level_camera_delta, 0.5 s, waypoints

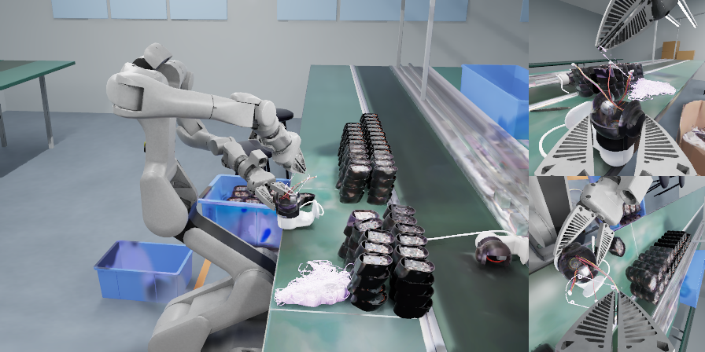R 117 570 1620, 42 69 59, 36 -72 59, 4. L 67 696 1652, 56 24 -79, -82 0 -58, 87. Camera 776, 0 34 94, 100 0 0

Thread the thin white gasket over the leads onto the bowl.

R534504529496503512496 L500500500500500500496
